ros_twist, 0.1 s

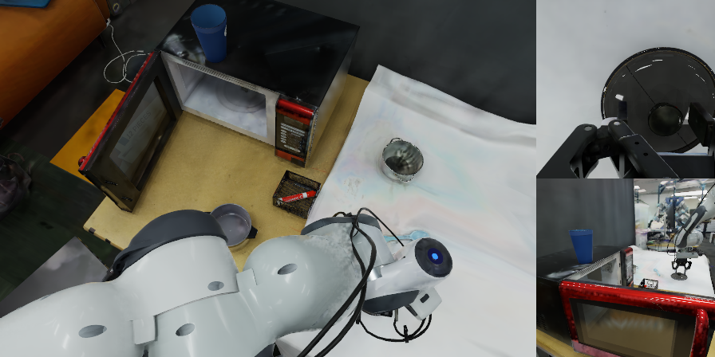R 579 -362 34, -2 1 -100, 86 51 -1, 60. Camera 297 -242 955, 35 29 -89, 64 -77 0

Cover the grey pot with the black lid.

twist: {linear: {x: -0.001, y: 0.003, z: 0.007}, angular: {x: 0.00, y: 0.00, z: 0.00}}
gripper: {position: 0.060}
